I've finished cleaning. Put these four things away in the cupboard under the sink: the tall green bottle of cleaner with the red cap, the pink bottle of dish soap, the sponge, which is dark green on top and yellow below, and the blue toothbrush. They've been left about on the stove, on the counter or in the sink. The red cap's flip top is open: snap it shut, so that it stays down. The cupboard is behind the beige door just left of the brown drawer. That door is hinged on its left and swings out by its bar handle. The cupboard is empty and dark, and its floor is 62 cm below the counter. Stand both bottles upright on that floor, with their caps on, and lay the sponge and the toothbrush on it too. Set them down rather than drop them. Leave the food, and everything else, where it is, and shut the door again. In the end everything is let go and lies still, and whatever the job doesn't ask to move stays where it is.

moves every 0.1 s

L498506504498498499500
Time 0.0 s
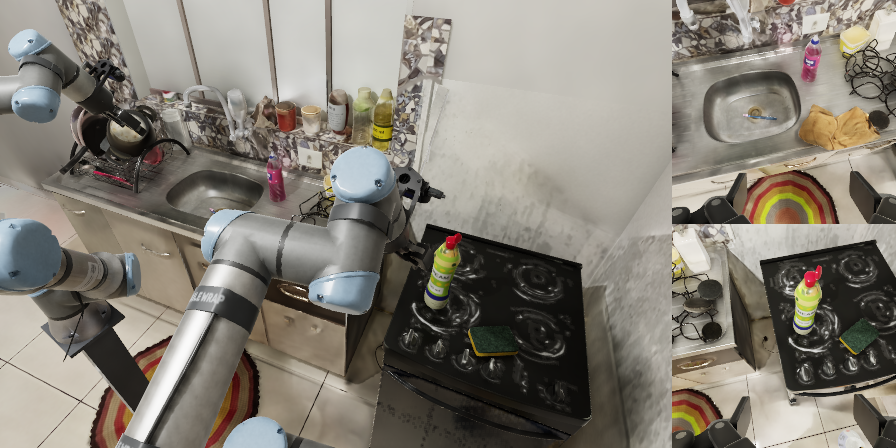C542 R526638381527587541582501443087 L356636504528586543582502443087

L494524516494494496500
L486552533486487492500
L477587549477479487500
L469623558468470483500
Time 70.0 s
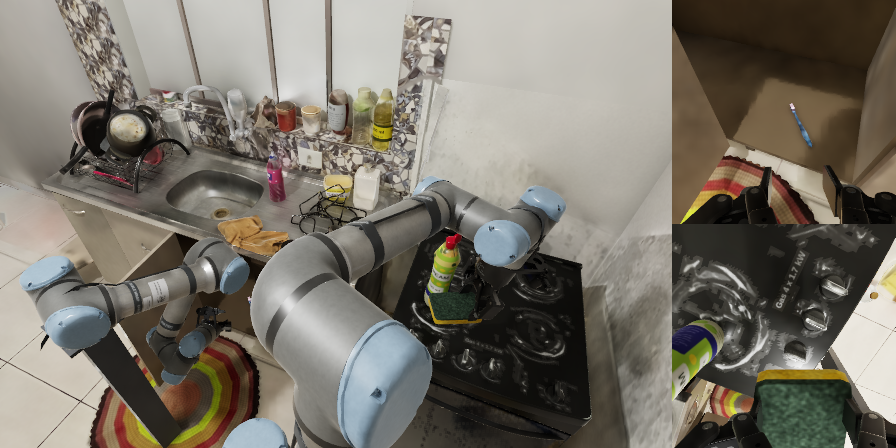C542 R571688387476597498505499400066 L380841484503567574600500497055

L554446467498514501540
L560440462498516501527
L547452470499513500512
L548451468499513500508
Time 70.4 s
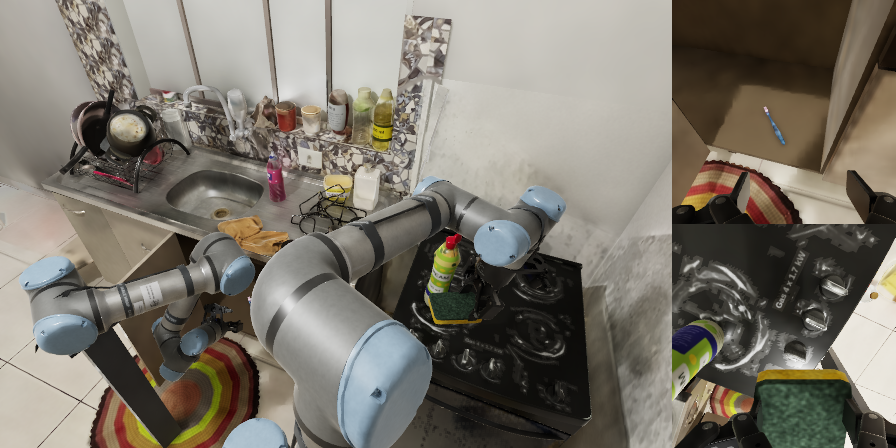C542 R571688387476597498505499400066 L393828476511568572599500485086

L549449467499514500505
L555444464498515500500
L560440462498516501500
L547453470498513500500
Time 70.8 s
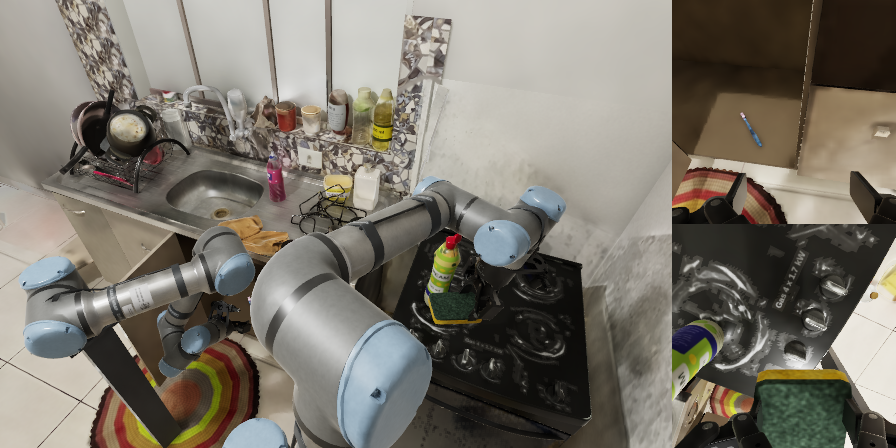C542 R571688387476597498504499400066 L406816469519569569596500473088

L548451468498513501500
L549449467498514501500
L555444464498515501500
L560439461498516501500
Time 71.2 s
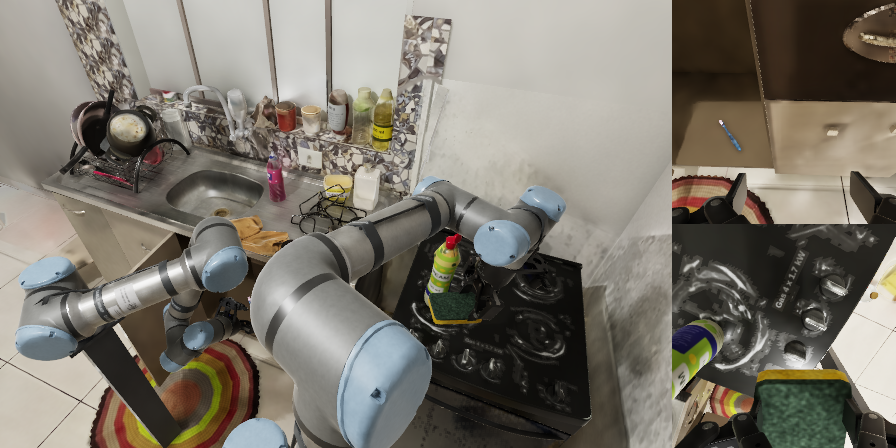C542 R571688387476597498504499400066 L418804461526571566593500463088

L547452469499513500500
L548451468499513500500
L549450467499514501500
L554445464498515501500
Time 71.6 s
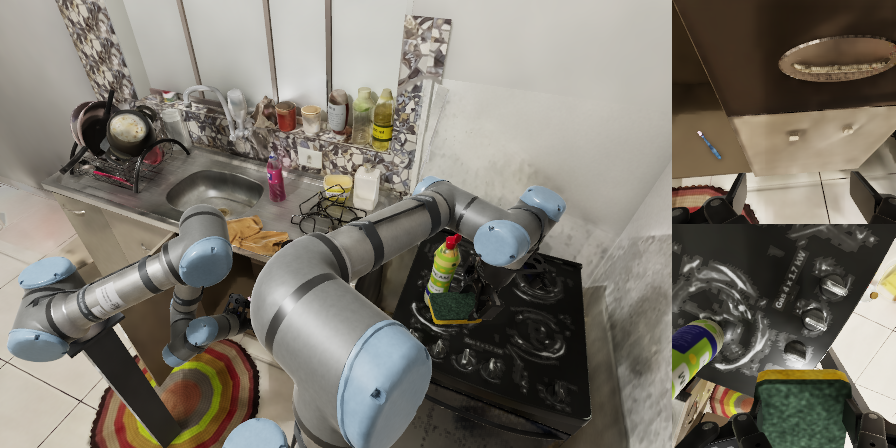C542 R571688387476597498505499400066 L430791453533571562588500452088

L559440461498517501500
L546452469498513501500
L548450468499514501500
L549449467499514501500
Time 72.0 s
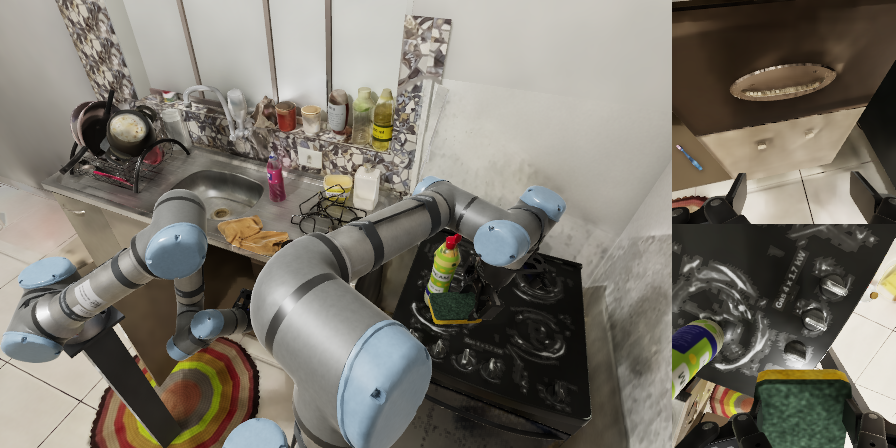C542 R571688387476597498505499400066 L442779446540573556582500442088

L555444464499515501500
L560439461499516501500
L547452469499513501500
L549450468499513501500
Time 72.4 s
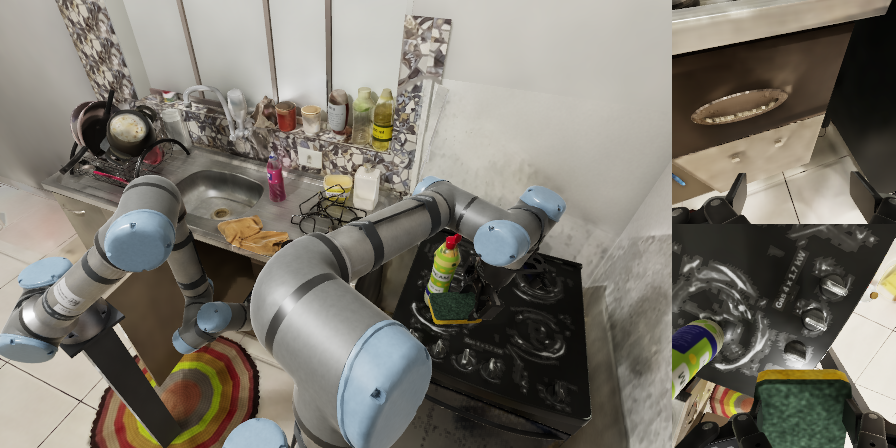C542 R571688387476597498505499400066 L455766437545574550574500433088

L550448467499514501500
L556443464498515501500
L545454471499512501500
L547451469499513501500
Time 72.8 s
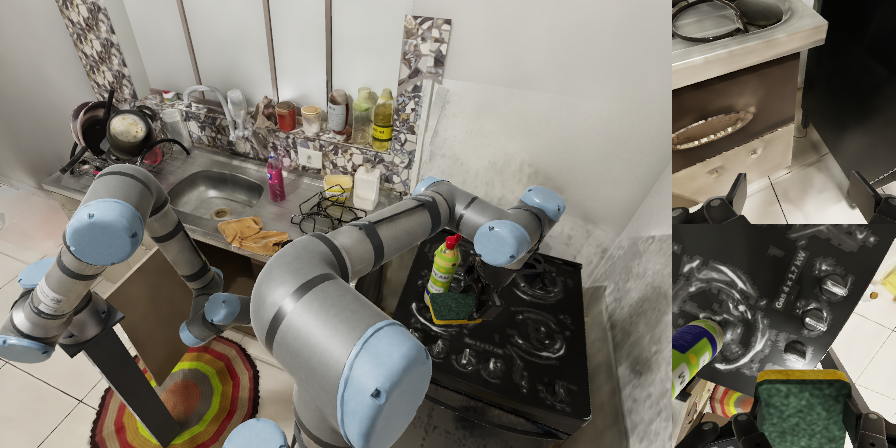C542 R571688387476597498505499400066 L467754430550575544566500425088

L549448467499514501500
L555443464499516501500
L544454470499513501500
L547451469499513501500
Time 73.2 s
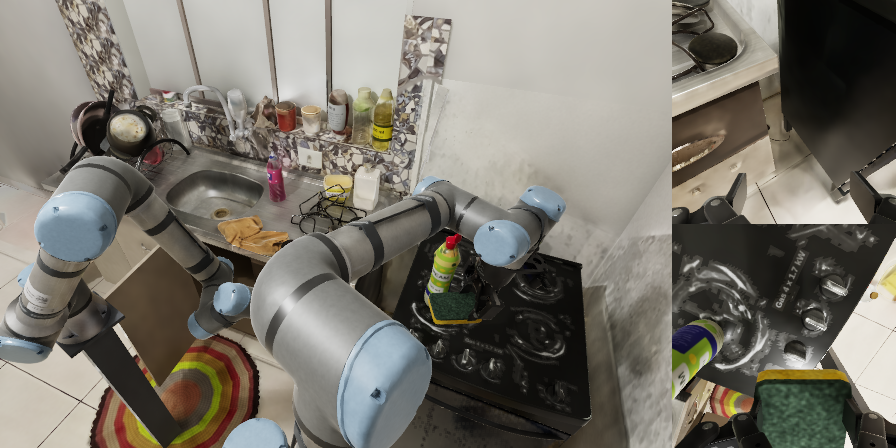C542 R571688387476597498505499400066 L479743423554576538557500418088

L549448467499514501500
L555443464499515501500
L544453470499512501500
L547451469499513501500
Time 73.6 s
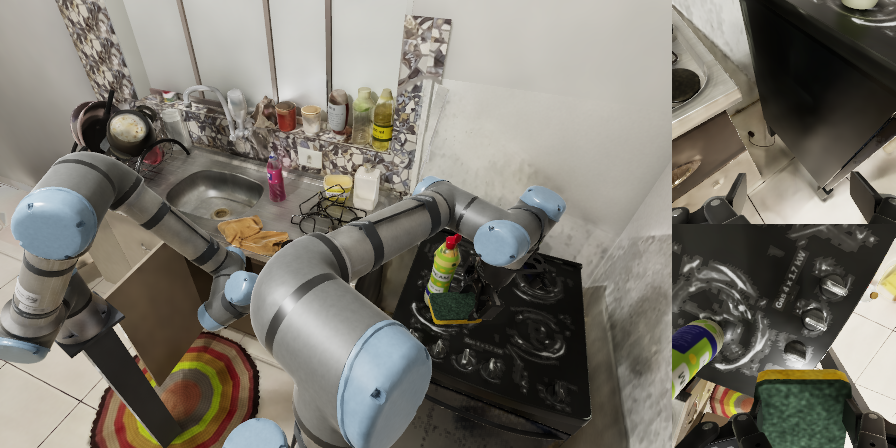C542 R571688387476597498505499400066 L490731415557576531548500412088

L549448467499514501500
L555443463499515502500
L544453470499512501500
L547450468500513501500
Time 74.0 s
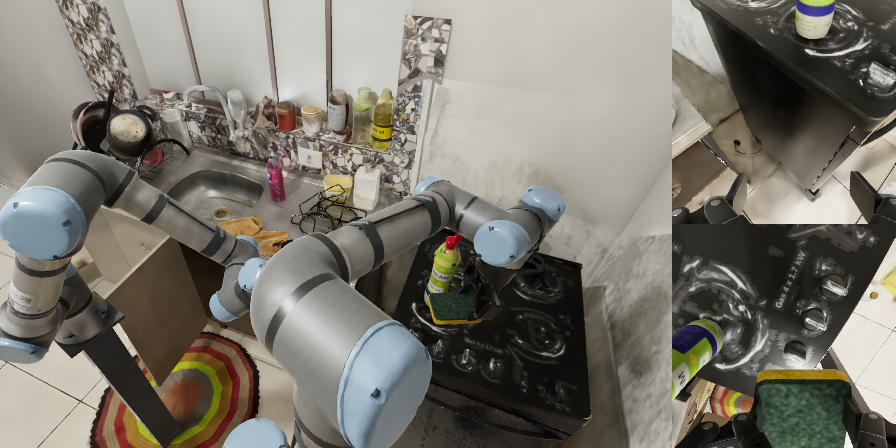C542 R571688387476597498505499400066 L502719408559578524538500407088

L549448467500514501500
L554442464500516502500
L559438461499517502500
L546452469499513502500
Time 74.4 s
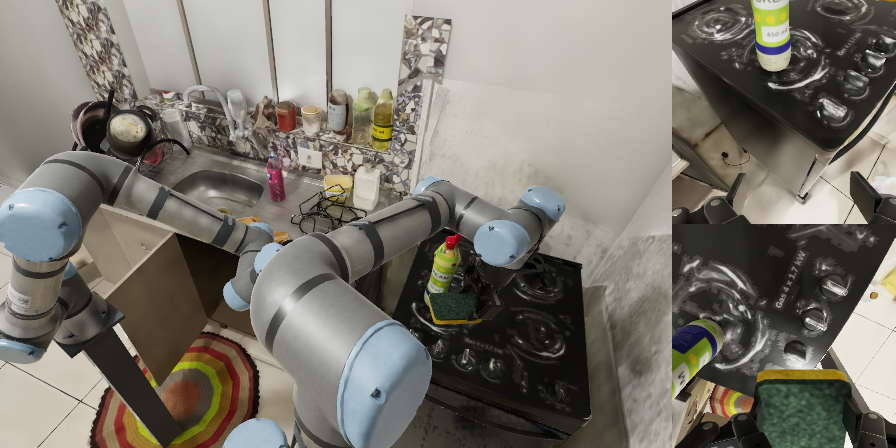C542 R571688387476597498505499400066 L514706400560578516526500404088

L547452468499514502500
L549450466500514502500
L554445463500515502500
L558440460500517502500
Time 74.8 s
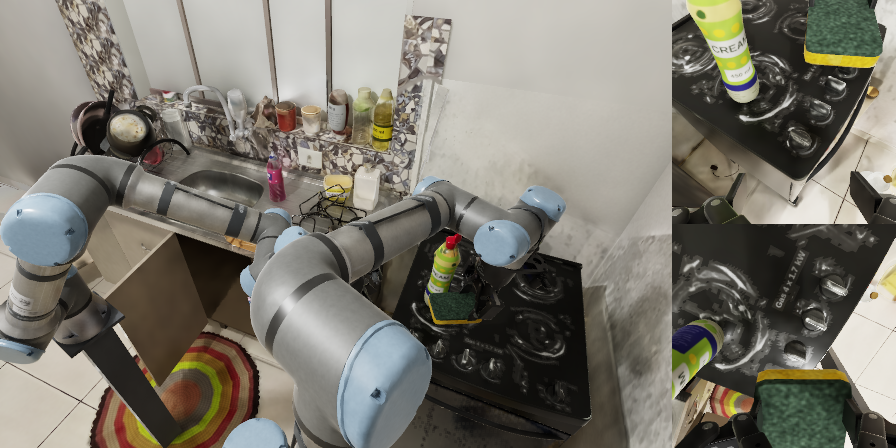C542 R571688387476597498505499400066 L526694392560579509515500401088

L545453468500513501500
L531467477500509501500
L517482486500505500500
L509491492
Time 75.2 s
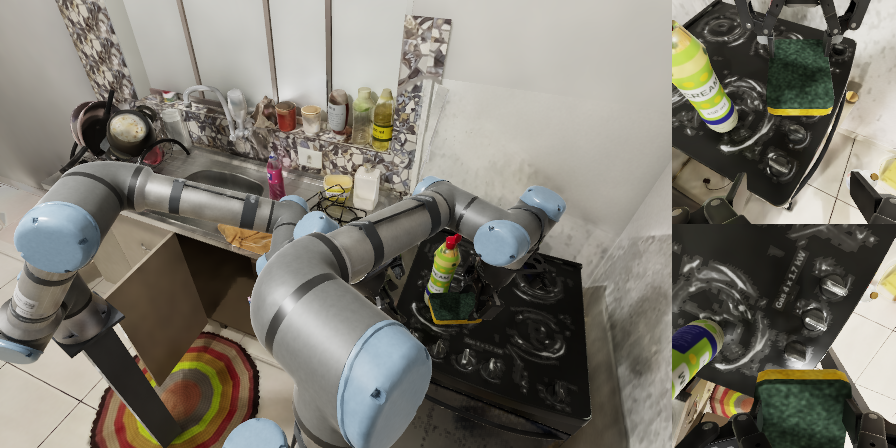C542 R571688387476597498505499400066 L535685386560580504506500400088

L504496495
L502499497
L501500498
hold
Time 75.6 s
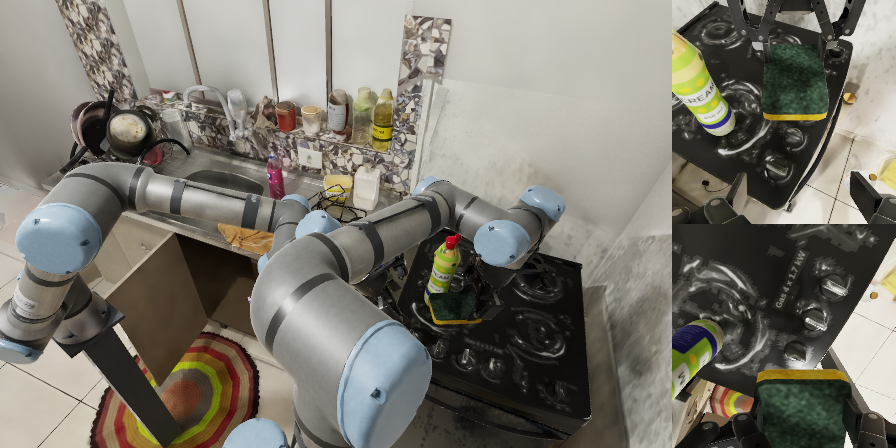C542 R571688387476597498505499400066 L536684385560580503506500400088

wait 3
R495500500 L505502501
R490500500 L509503501500501500500
R489500500 L510502501
R486499500 L512502502
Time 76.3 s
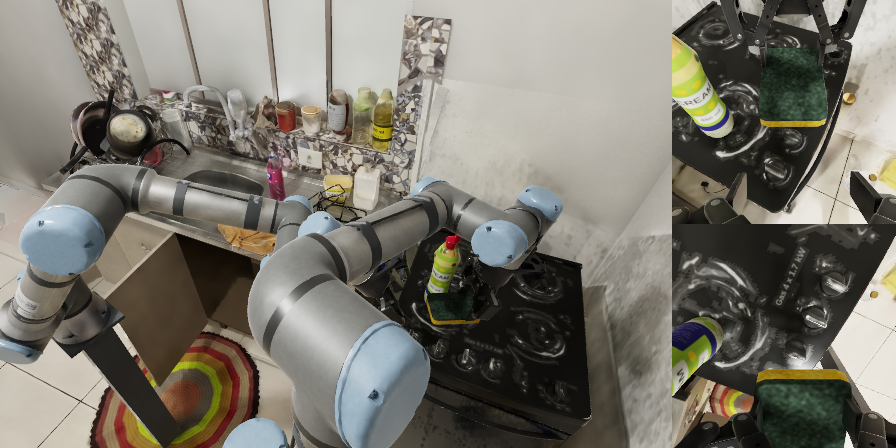C542 R570688387476597498505499400066 L538685385560580503505500400088

R485499499 L513503502
R485499499 L514503503
R485500499 L515503503
R486500499 L514503503
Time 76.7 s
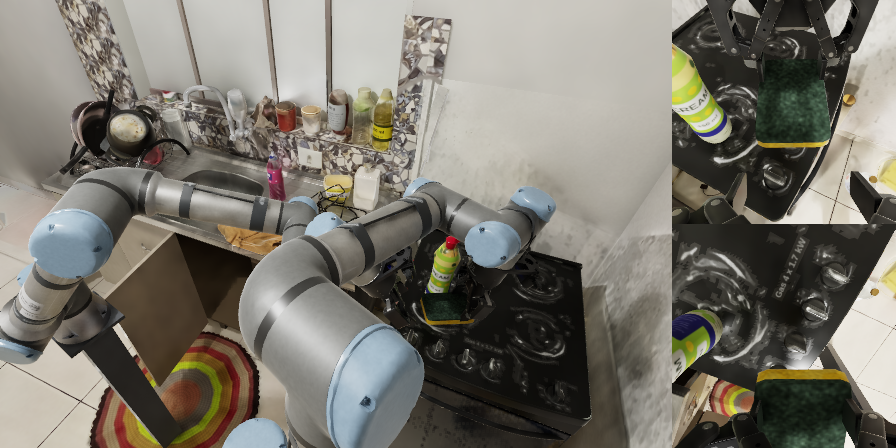C542 R566688387476597498505499400066 L541685385560580503504500400088

R487500499 L513503503
R488499499 L511503503
R489499499 L510502503
R489499500 L509502503
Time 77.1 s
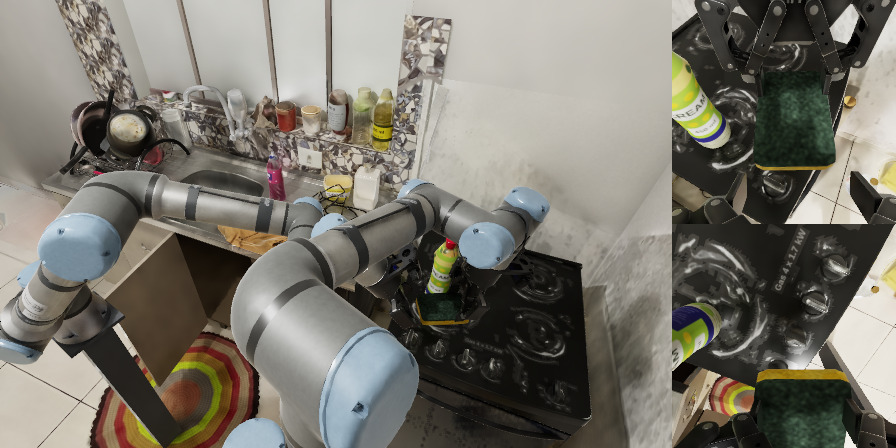C542 R564688387476597498505499400066 L543686385560580503504500400088

R490499500 L508502502
R491500500 L507502502
R492500500 L506501502
R492500499 L506501502
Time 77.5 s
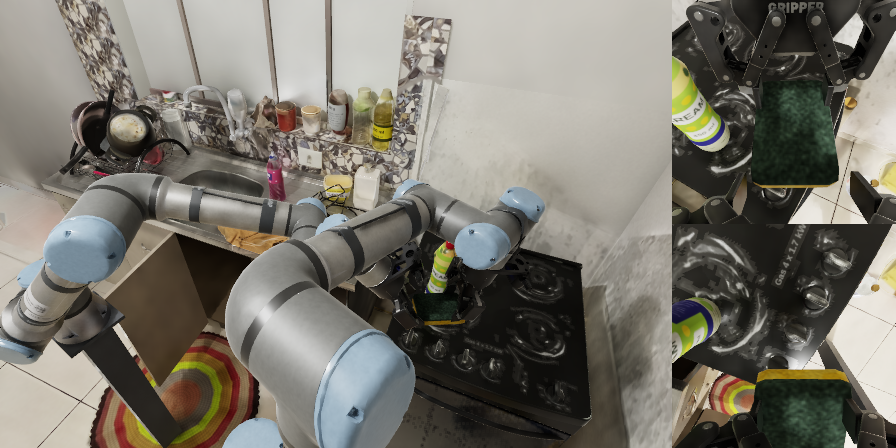C542 R562688387476597498505499400066 L545687385560580503504500400088

R493500499 L505501502
R493499499 L505501502
R494499500 L504501502
R494499500 L504501502
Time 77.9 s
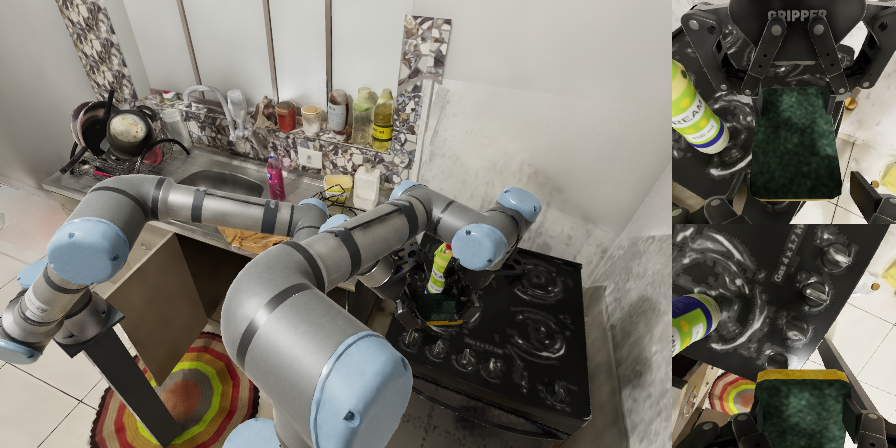C542 R560688387476597498505499400066 L546687385560580503504500400088

R495499500 L504501503
R495500500 L504501503
R496500500 L503500503
R497500500 L503500502
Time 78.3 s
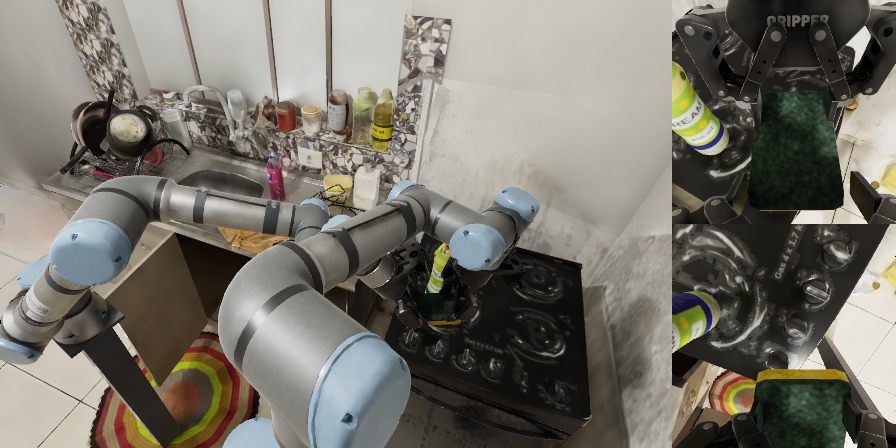C542 R559688387476597498505499400066 L547687385560580503504500400088

R497500500 L503500502
R498499500 L504501502
L504501502
L503501502
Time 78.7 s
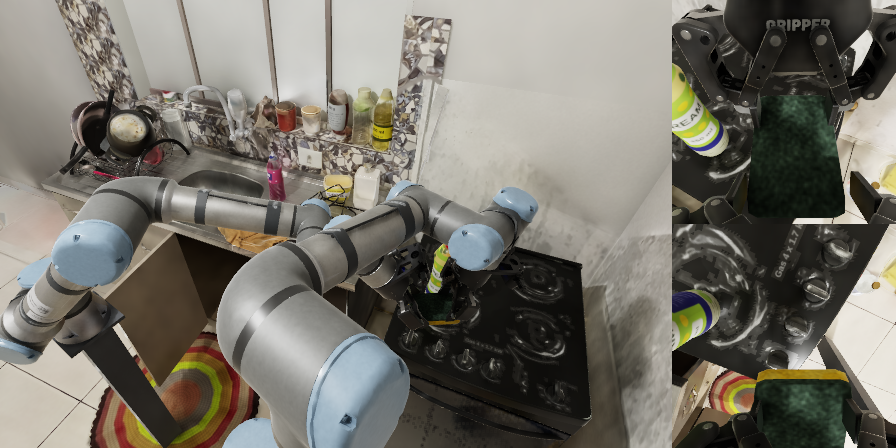C542 R559688387476597498505499400066 L548687385560580503504500400088

L503500502
L502500502500500500460
L502500502500500500460
L502500502500500500460
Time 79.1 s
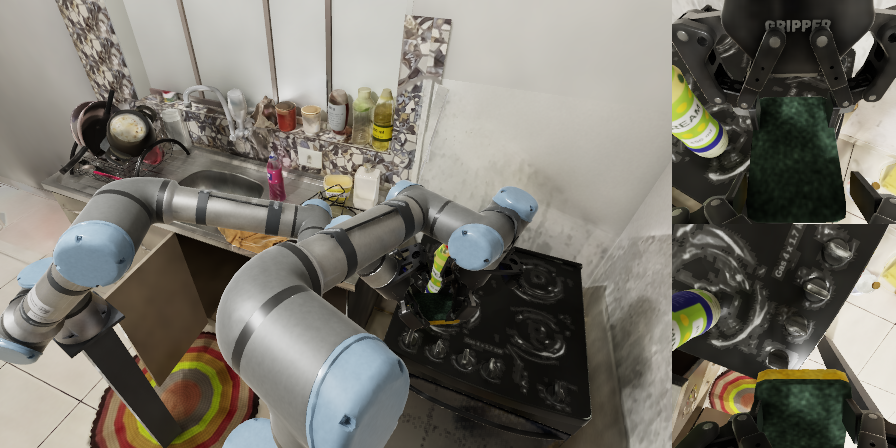C542 R559688387476597498505499400066 L548687385560580503504500400084

L501500502
L501500502500500500460
L500501501500500501460
L500501500500500500460
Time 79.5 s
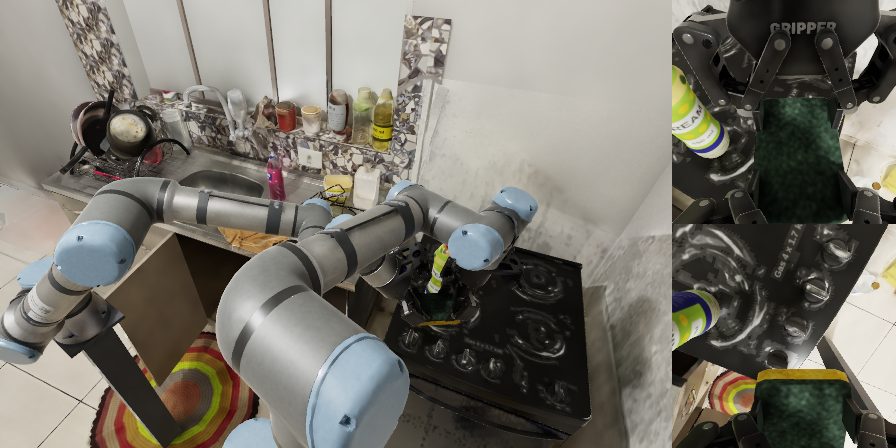C542 R559688387476597498505499400066 L549687386560580503504500400066

L500501500500500500460
L500500500500500500460
hold
R500500500501500500522
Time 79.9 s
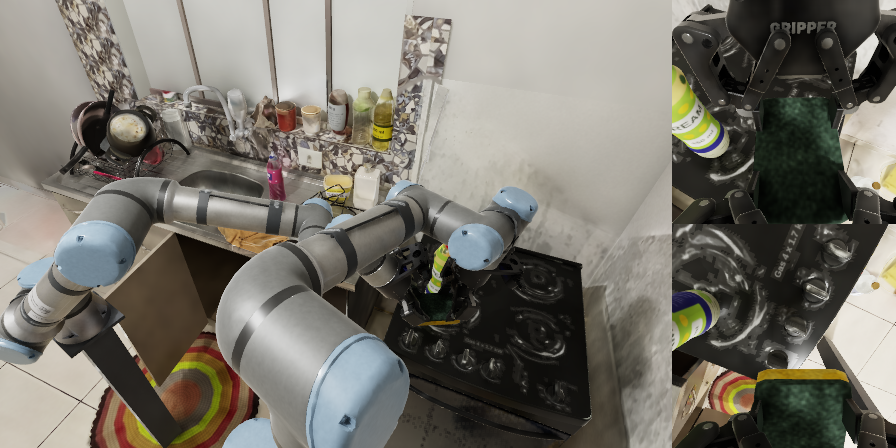C542 R559688387476597498505499400066 L549687386560580503504500400065

R500500500501500500522
R500500500501500500522
R500499500501500500522
R505490501500500500516
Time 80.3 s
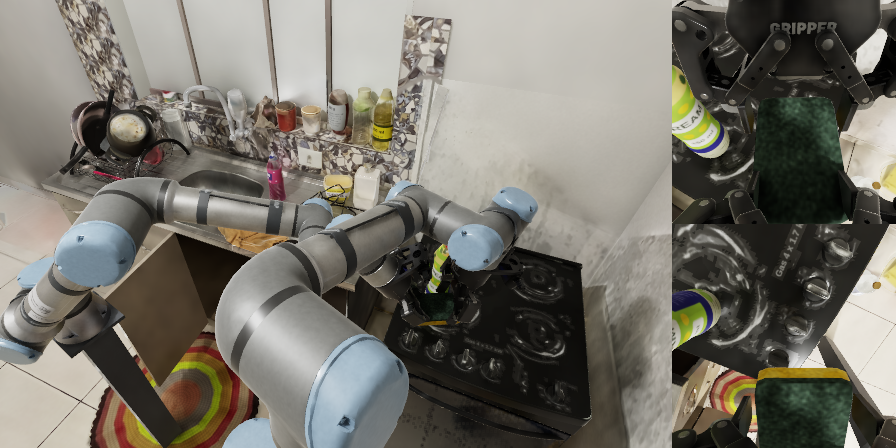C542 R559688387476597499505500400086 L549687386560580503504500400065

R509481502
R516462508500505497500
R522448514500509495500
R525440522499515492500
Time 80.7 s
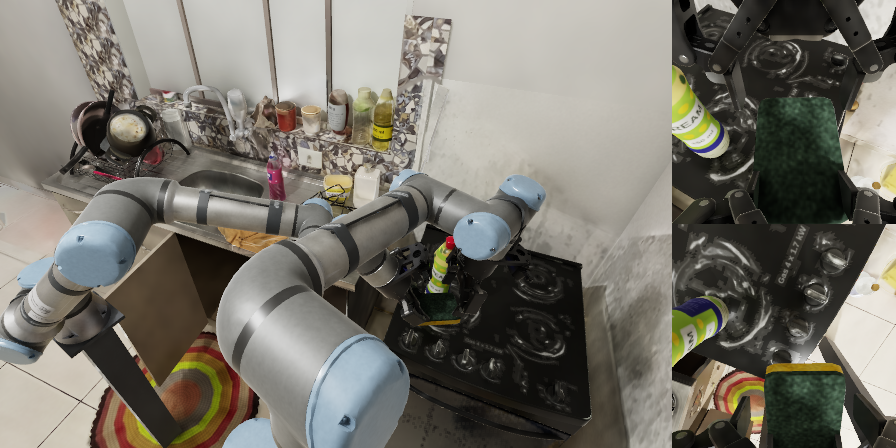C542 R562680388478598500501500400087 L549687386560580503504500400065

R527436529499520490500
R525439534498523488500
R522444537498525487500
R519450538497526486460
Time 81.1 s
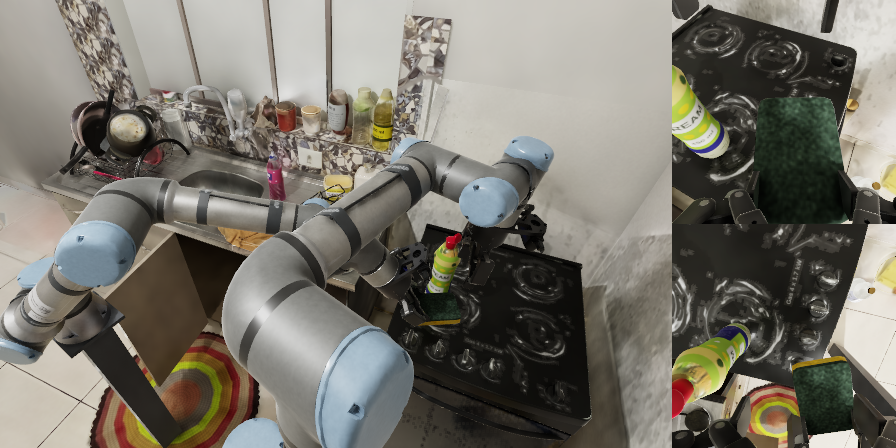C542 R568665396488599502484500401087 L549687386560580503504500400065

R517455539497527486460
R516458539496527486460
R515460539495527486490
R515460540494527487460
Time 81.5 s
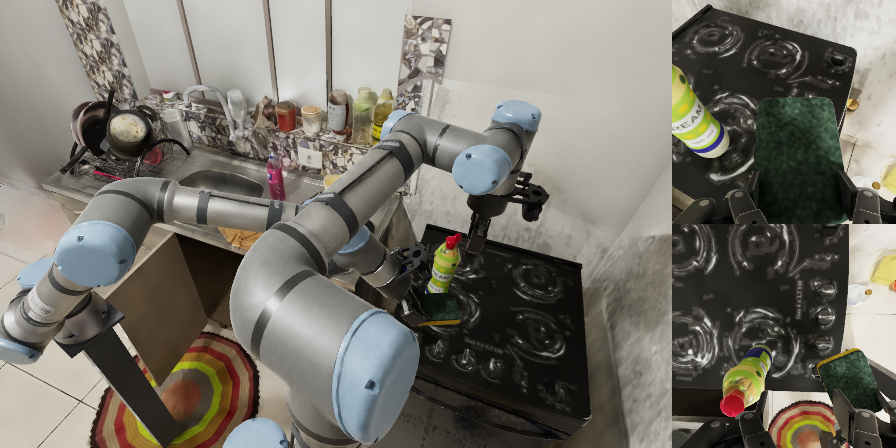C542 R572655405500600500462500408053 L549688386560580503504500400065

R514461540493527487460
R514461542492527487460
R513461544492527487460
R510471534493520490466
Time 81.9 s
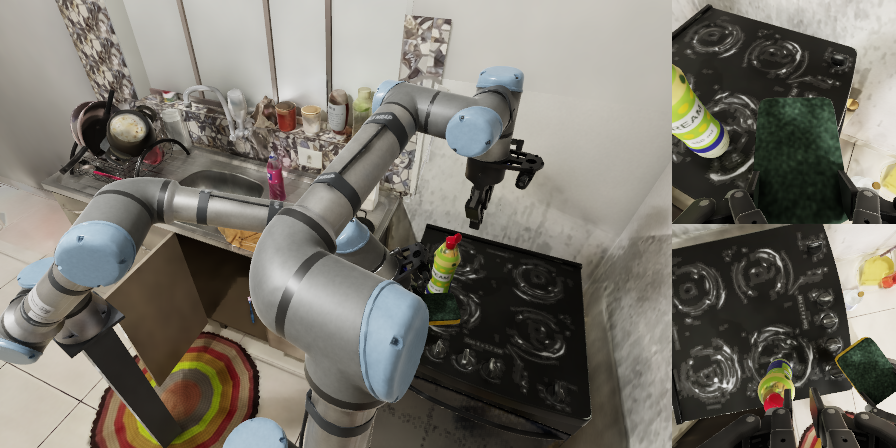C542 R575645414509599493442500418013 L549688386560580503504500400065

R506481524495514493480
R503490514497507496492
R502496508498504498493
R501499504
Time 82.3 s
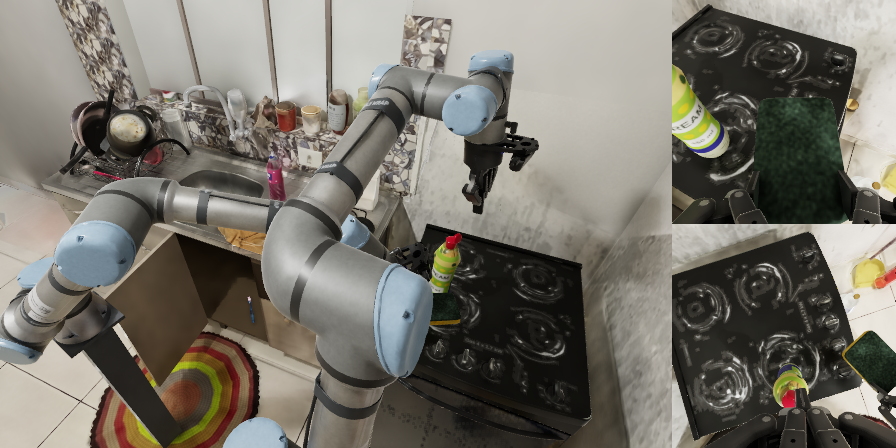C542 R577641419513599489435500424000 L549687386560580503504500400065

R501500503
hold
hold
hold
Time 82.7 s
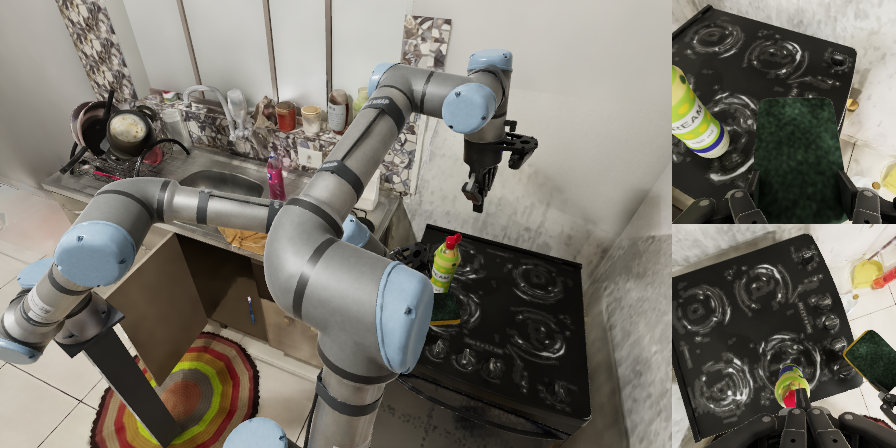C542 R577641419513598488434500424000 L549687386560580503504500400065

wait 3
L499503502
L495510509500497501490
L488521520500493503490
L478534534501488504490
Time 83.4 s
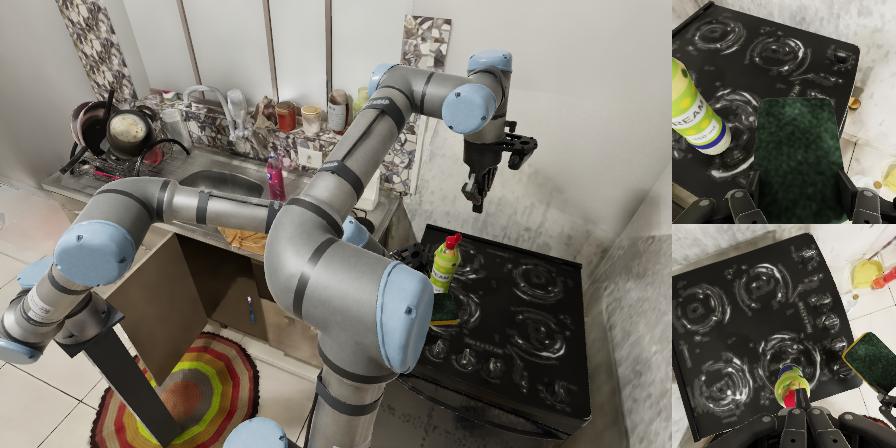C542 R577641419513598488435499424000 L547690388559580504506500400065

L467548549501483506490
L454561561502478507490
L439572573503474508490
L423580581504470509490
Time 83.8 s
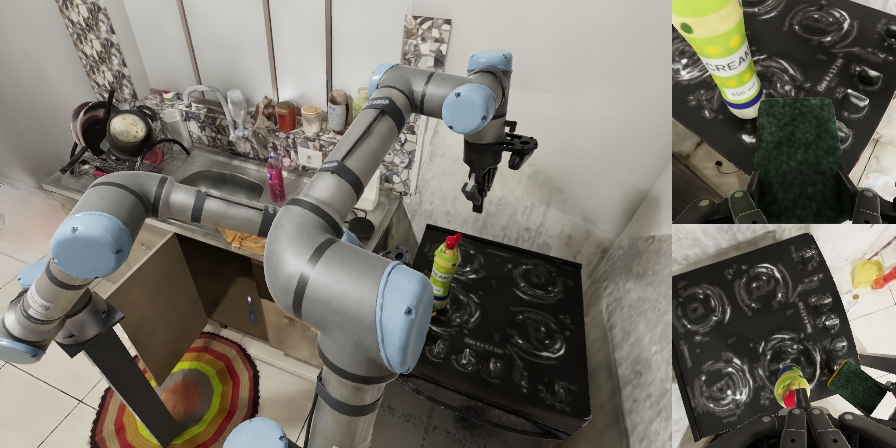C542 R577641419513598488435500424000 L537703401553584515523503403065

L436563565503476507490
L422566568504474508490
L406568572505471508490
L422554557504477506490
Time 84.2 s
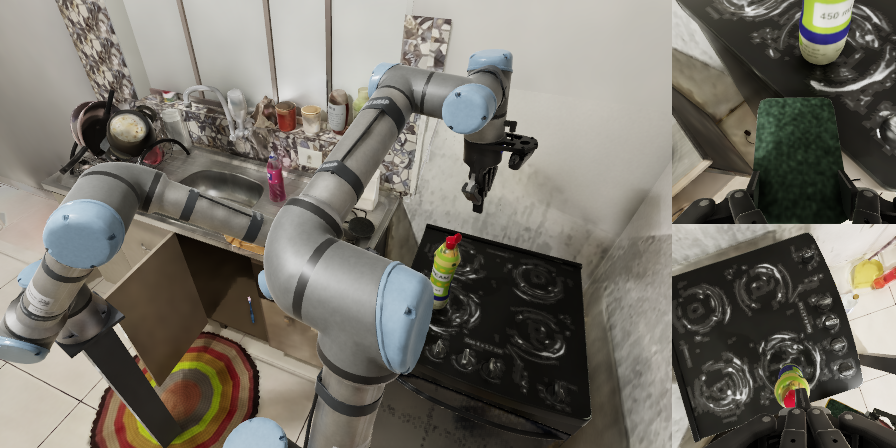C542 R577641419513598488435500424000 L519720418542586528543508410065

L403558563506473507490
L385559566507471507490
L404547553506476505490
L384549556508473506490
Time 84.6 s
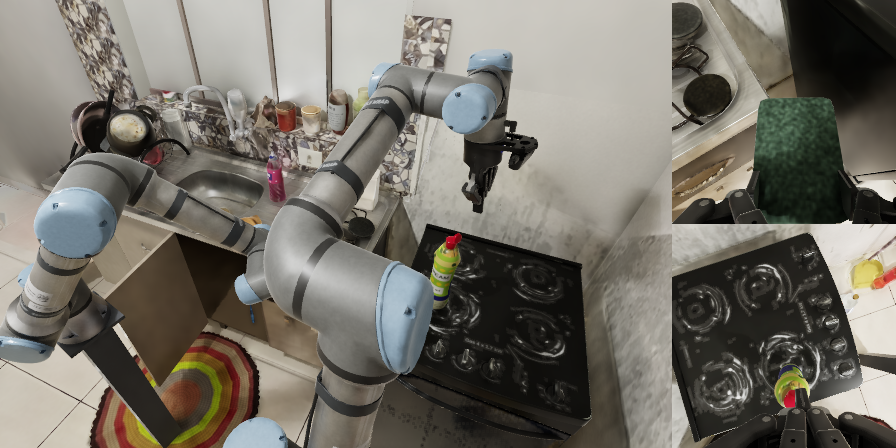C542 R577641419513598488435500424000 L495733433530586540561515422065

L413534540506480504490
L391536544508477504490
L370535546510474505490
L391528537509479504490
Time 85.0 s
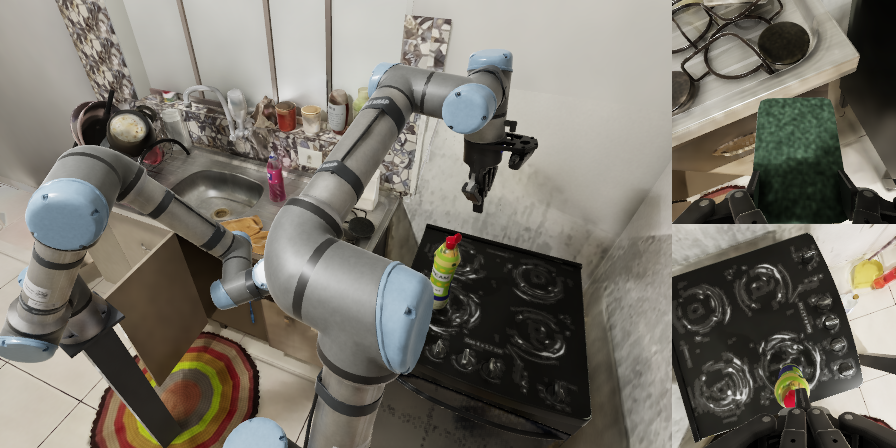C542 R577641419513598488435500424000 L470742444518584551574522437065

L373526537510476504490
L361521534512475504490
L387515526509480503490
L375511524511479503490
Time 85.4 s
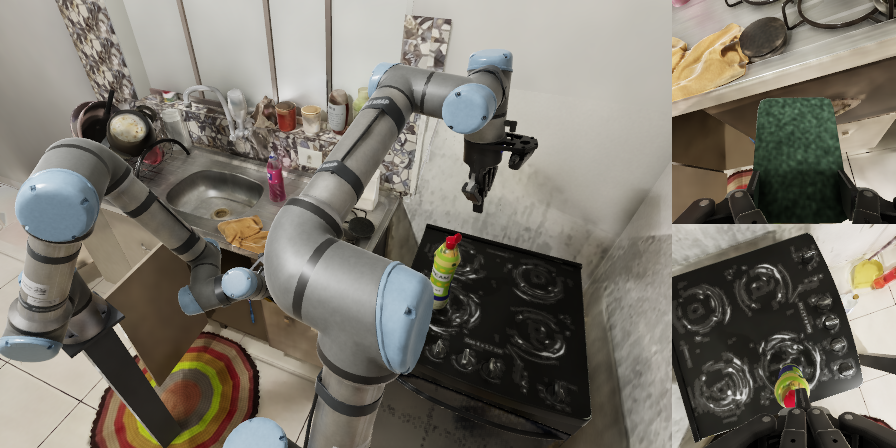C542 R577641419513598488435500424000 L439748452504580560584530454065

L370506521512479503490
L397503515509484503490
L391499513510483503490
L392495509510484503490
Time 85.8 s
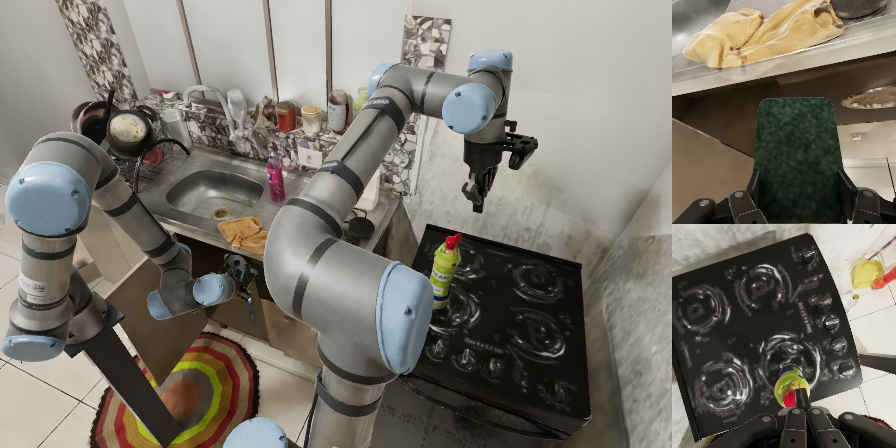C542 R577641419513598488435500424000 L412749456493575566589535470065

L391492507511484502490
L397490505510486502490
L413490503509488502490
L435491501507491501490
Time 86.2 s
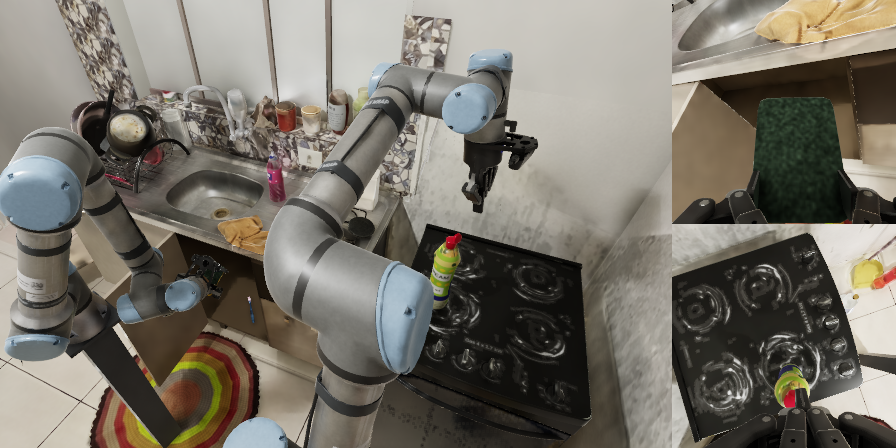C542 R577641419513598488435500424000 L388747457483569571591539484065

L458494501505494501490
L476496500503497500490
L487498500
L494499500
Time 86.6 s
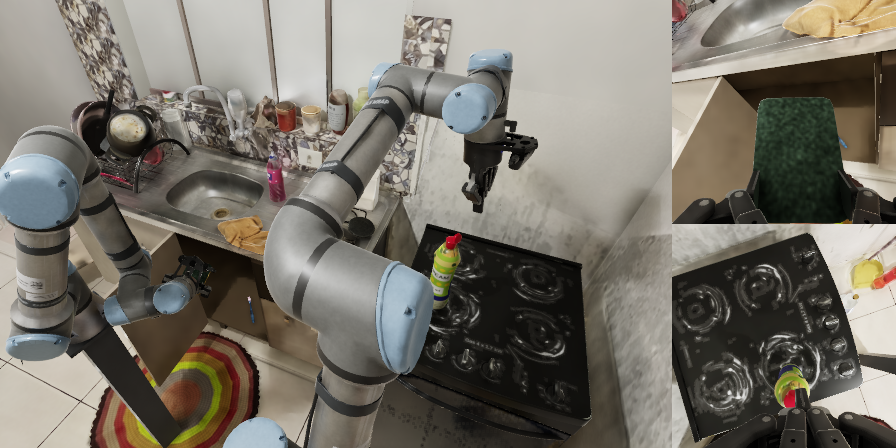C542 R577641419513598488435500424000 L380746457481566572591539488065

L497499500
hold
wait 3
L502502502
L506506505
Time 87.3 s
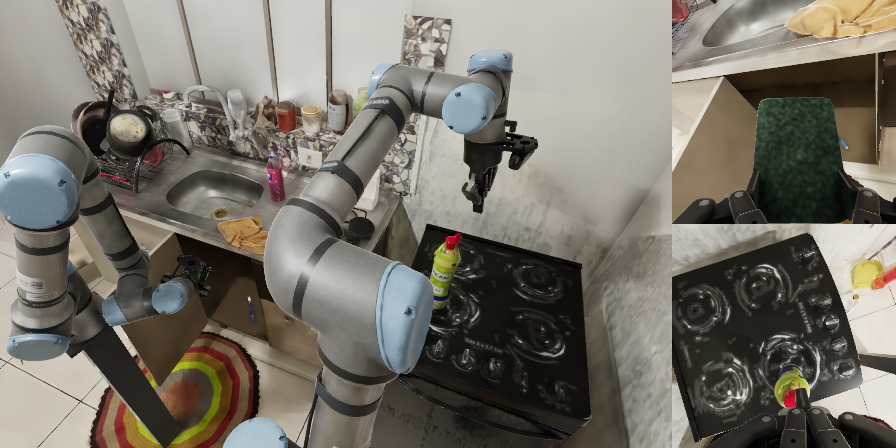C542 R577641419513598488435500424000 L380746458481566572591539489065

L513512511499498500490
L521520519
L528530527499497499490
L534542535499496499490
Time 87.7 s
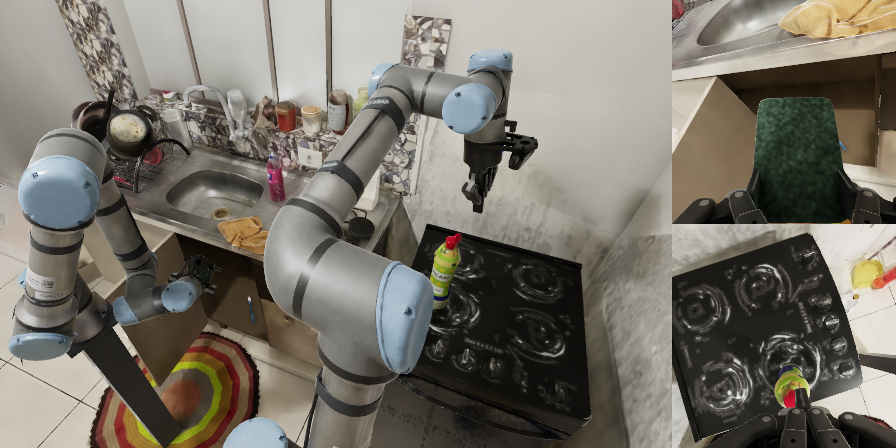C542 R577641419513598488435500424000 L384750462480567572592539490065

L536554543499496498490
L536567550499495498490
L533580555499495498490
L526592559500494498490
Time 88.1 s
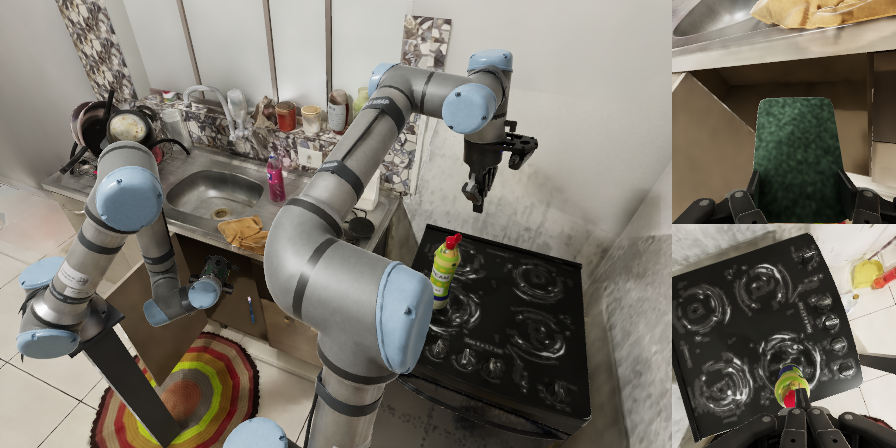C542 R577641419513598488435500424000 L392764473478567570593537494065

L517604561500494498490
L506614560500494497490
L500591545500496498490
L490596542500496498490
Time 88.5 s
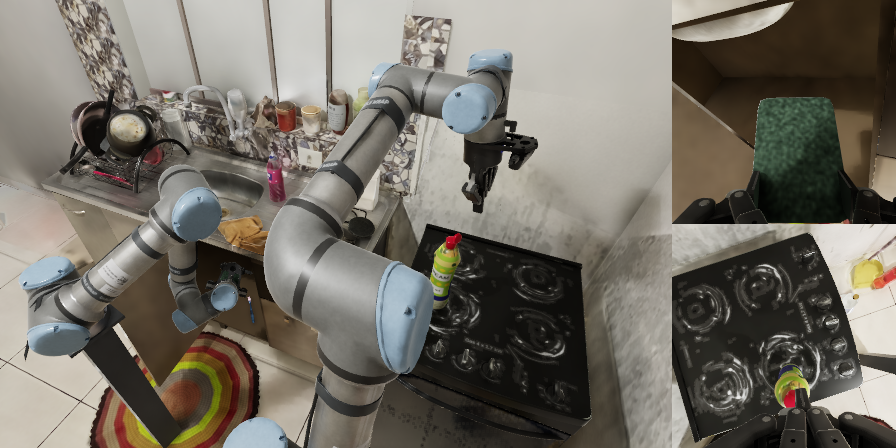C542 R577641419513598488435500424000 L396788487476568569594535498065

L479602537500495498490
L467613534501495498490
L454621528501494498490
L460595519501496499490
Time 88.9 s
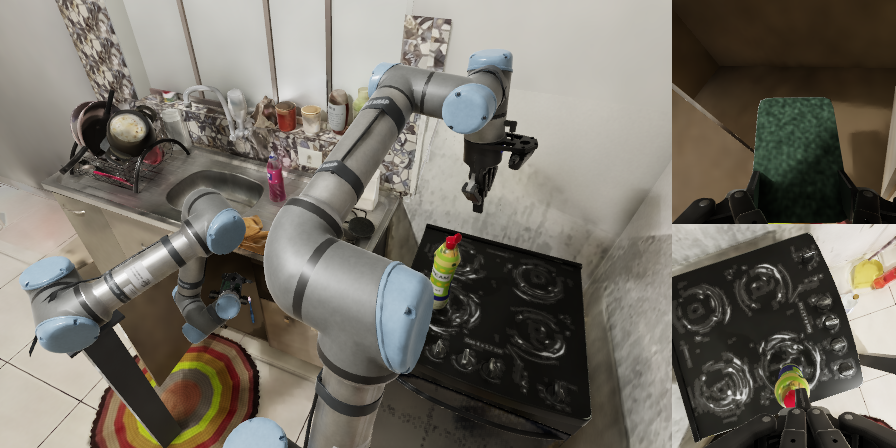C542 R577641419513598488435500424000 L389814496474568569594534502065

L453594511501496499490
L447591502501496499490
L439593495502496499490
L434592487502496499490
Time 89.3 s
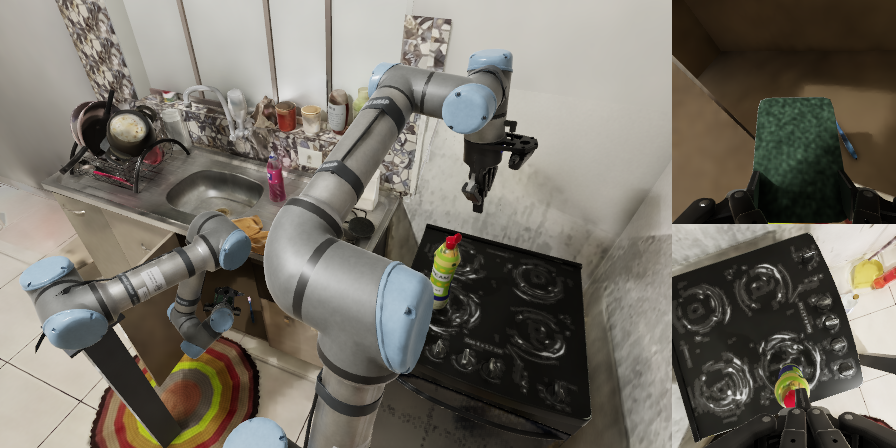C542 R577641419513598488435500424000 L377836498472567569594533506065

L433585481502496499490
L436575476502496499490
L443563475502497499490
L453549476501497500490
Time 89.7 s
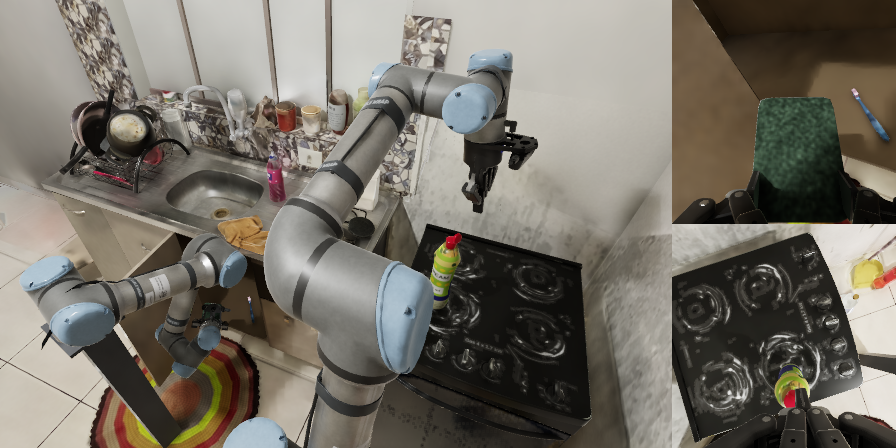C542 R577641419513598488435500424000 L362854493470566569594532510065

L466535481
L478522487
L488513492
L494507495
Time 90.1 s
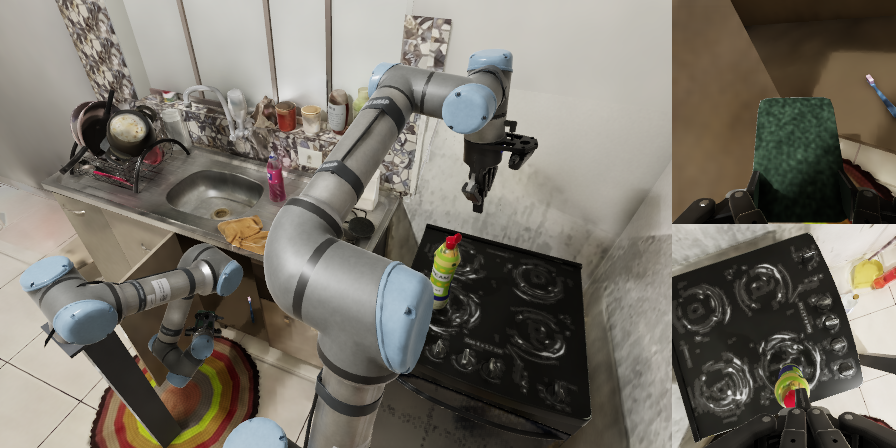C542 R577641419513598488435500424000 L355860489469566569594532512065

L497504497
L499503498
L499502499
hold
